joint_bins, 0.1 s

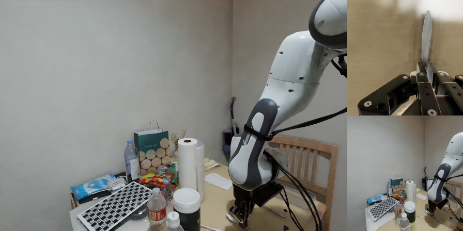R joints -4 32 -2 -134 5 165 -8, 488 -59 31, -2 0 -100, 4 100 0, 10. Camera 175 471 539, 80 -58 -15, -59 -80 -4

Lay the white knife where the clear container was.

128 130 128 128 128 129 128 0
